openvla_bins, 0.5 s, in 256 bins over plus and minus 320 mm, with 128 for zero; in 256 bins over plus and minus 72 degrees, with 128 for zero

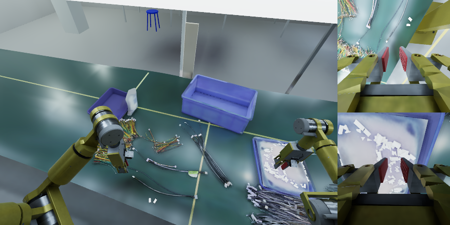R 607 295 878, 1 68 73, -99 -9 11, 28. L -196 249 728, 1 69 72, 11 72 -69, 24. Base. Camera 928, -1 -69 -73

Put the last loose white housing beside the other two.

128 135 135 128 129 129 92 128 128 128 128 128 128 78 128 128 128
